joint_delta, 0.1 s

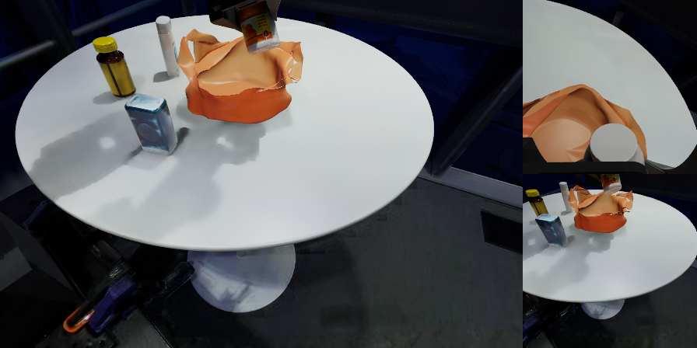R joints -11 102 80 -15 -25 -45, 496 -55 169, 79 27 -55, 53 -76 37, 52. Camera 149 -347 312, 53 40 -75, 64 -77 3

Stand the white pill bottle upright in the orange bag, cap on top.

R520547423744446671486
